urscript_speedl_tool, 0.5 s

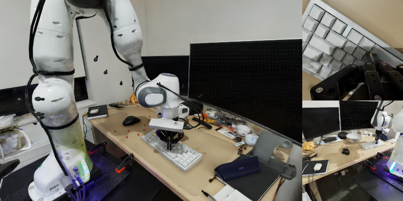R 71 459 614, 0 100 0, -94 0 35, 8. Camera 503, -1 34 94, 100 4 0

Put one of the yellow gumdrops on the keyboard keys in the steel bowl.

speedl(in_tool([-0.010, 0.003, -0.037, 0.00, 0.00, 0.00]), a=5)
rq_move(255)
